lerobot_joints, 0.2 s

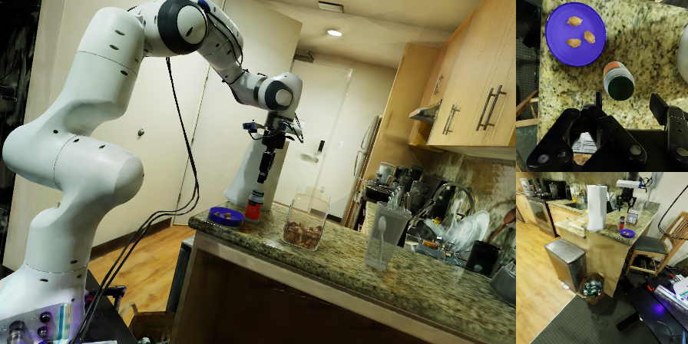R joints 39 12 -33 -99 8 109 55, 605 104 147, -1 0 -100, 79 61 0, 62. Camera -205 -668 351, 70 69 -16, 71 -66 26
{"j1.pos": 39.2, "j2.pos": 12.4, "j3.pos": -32.9, "j4.pos": -98.8, "j5.pos": 7.9, "j6.pos": 108.7, "j7.pos": 55.4, "grip.pos": 71}

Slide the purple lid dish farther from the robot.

{"j1.pos": 40.0, "j2.pos": 8.0, "j3.pos": -32.2, "j4.pos": -104.0, "j5.pos": 5.3, "j6.pos": 110.3, "j7.pos": 50.8, "grip.pos": 25}
